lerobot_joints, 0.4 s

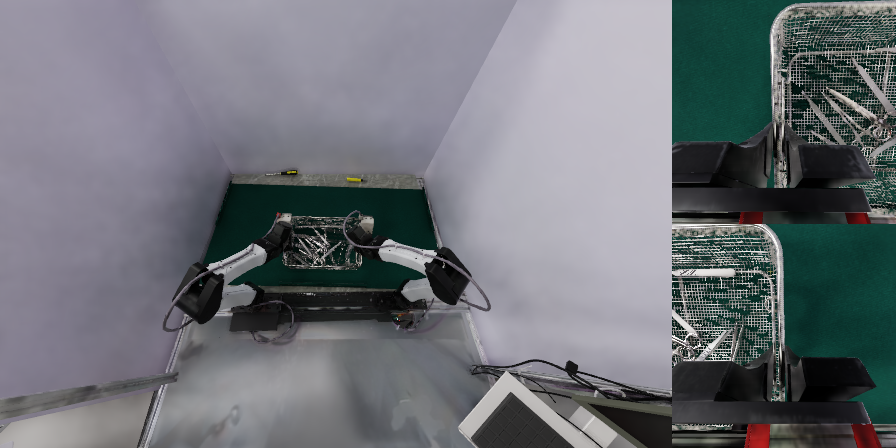R joints 46 78 39 -20 30 40, 246 -138 72, 67 -2 -74, -4 -100 -1, 13. L joints -31 69 31 -13 -19 -22, 261 199 68, 68 -2 -74, -4 -100 -1, 14. Camera -173 5 965, 51 -3 -86, -2 -100 3
{"right_j1.pos": 46.2, "right_j2.pos": 77.8, "right_j3.pos": 38.7, "right_j4.pos": -19.7, "right_j5.pos": 29.5, "right_j6.pos": 40.1, "right_grip.pos": 16, "left_j1.pos": -30.8, "left_j2.pos": 69.1, "left_j3.pos": 30.6, "left_j4.pos": -13.0, "left_j5.pos": -19.5, "left_j6.pos": -21.6, "left_grip.pos": 16}

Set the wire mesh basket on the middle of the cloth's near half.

{"right_j1.pos": 46.7, "right_j2.pos": 78.8, "right_j3.pos": 36.5, "right_j4.pos": -18.8, "right_j5.pos": 30.6, "right_j6.pos": 40.7, "right_grip.pos": 0, "left_j1.pos": -31.1, "left_j2.pos": 71.4, "left_j3.pos": 30.2, "left_j4.pos": -12.1, "left_j5.pos": -18.6, "left_j6.pos": -21.9, "left_grip.pos": 0}
